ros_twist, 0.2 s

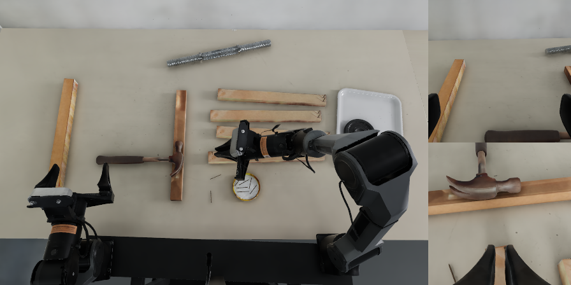R 260 -17 66, 10 82 -56, 99 -14 -4, 9. L 181 305 190, 96 3 -27, 2 -100 -5, 106. Camera 1 4 851, 34 -1 -94, -2 -100 0

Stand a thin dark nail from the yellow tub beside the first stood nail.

right_twist: {linear: {x: -0.002, y: 0.000, z: -0.002}, angular: {x: 0.00, y: 0.00, z: 0.00}}
right_gripper: {position: 0.008}
left_twist: {linear: {x: 0.000, y: 0.000, z: 0.000}, angular: {x: 0.00, y: 0.00, z: 0.00}}
left_gripper: {position: 0.106}
